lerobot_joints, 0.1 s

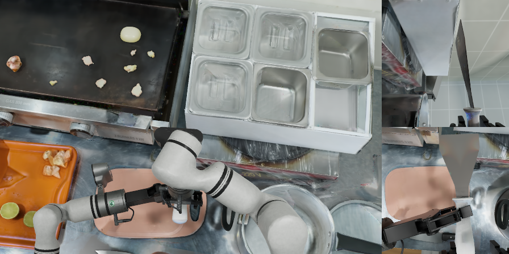R joints 132 81 -134 -41 -63 -113 245, 253 41 335, 1 1 -100, 11 -99 0, 53. L joints 3 -110 75 112 70 74 156, 301 54 284, 37 -93 0, 0 0 100, 26. Camera 2 -21 1329, 41 7 -91, 17 -99 0
{"right_j1.pos": 132.5, "right_j2.pos": 80.7, "right_j3.pos": -134.5, "right_j4.pos": -41.3, "right_j5.pos": -62.9, "right_j6.pos": -113.4, "right_j7.pos": 245.3, "right_grip.pos": 85, "left_j1.pos": 3.1, "left_j2.pos": -110.3, "left_j3.pos": 75.3, "left_j4.pos": 111.9, "left_j5.pos": 69.6, "left_j6.pos": 74.3, "left_j7.pos": 155.7, "left_grip.pos": 41}

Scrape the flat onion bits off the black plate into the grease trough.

{"right_j1.pos": 130.7, "right_j2.pos": 70.9, "right_j3.pos": -132.6, "right_j4.pos": -53.2, "right_j5.pos": -61.5, "right_j6.pos": -114.6, "right_j7.pos": 249.4, "right_grip.pos": 87, "left_j1.pos": 3.1, "left_j2.pos": -110.3, "left_j3.pos": 75.3, "left_j4.pos": 111.9, "left_j5.pos": 69.6, "left_j6.pos": 74.3, "left_j7.pos": 155.7, "left_grip.pos": 0}
